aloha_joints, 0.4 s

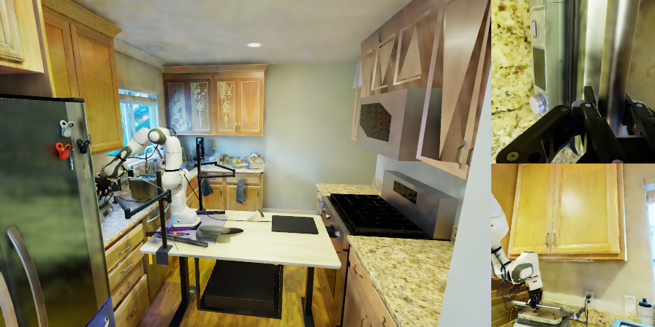R joints -18 2 24 -138 8 162 77, 581 62 172, 37 9 -92, 91 17 38, 20. Camera -694 1546 772, 12 -97 -20, -99 -12 0
[-0.321, 0.031, 0.425, -2.416, 0.148, 2.833, 1.343, 0.24]

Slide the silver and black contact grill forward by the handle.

[-0.318, -0.046, 0.430, -2.498, 0.163, 2.811, 1.338, 0.00]
